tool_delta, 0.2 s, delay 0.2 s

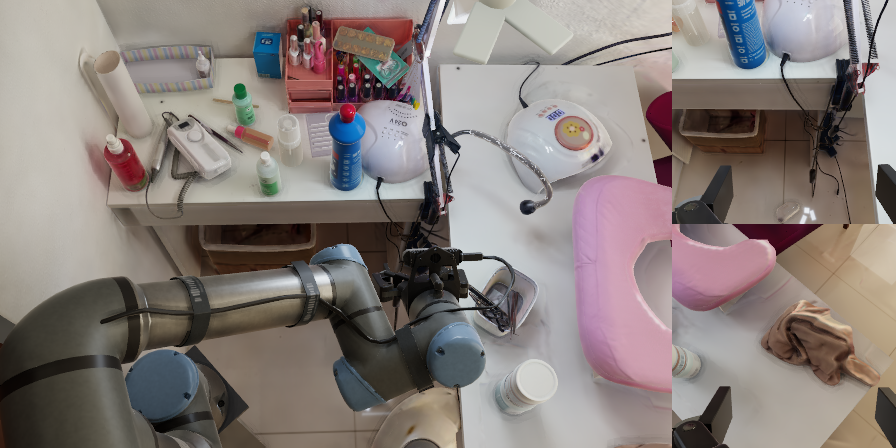R 464 822 -31, 35 88 31, 68 -1 -73, 88. L 130 1037 388, -8 73 68, 100 4 6, 88. Camera 1240, 0 91 41, 100 0 0

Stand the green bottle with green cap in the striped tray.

L577416575518503480457
